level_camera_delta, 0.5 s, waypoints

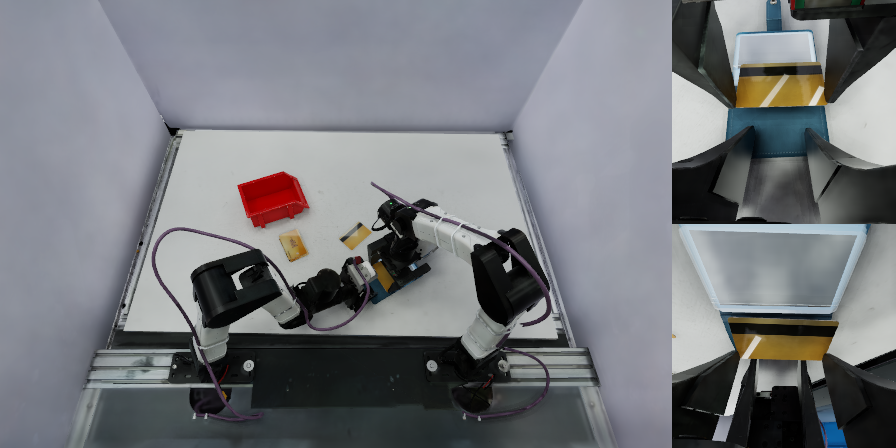R 123 907 387, -7 100 -6, 53 -1 -85, 85. L 87 927 368, 83 33 46, 48 0 -88, 50. Camera 946, 0 86 51, 100 0 0

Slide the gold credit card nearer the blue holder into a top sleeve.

R499505504500498500496 L497509498498499505501
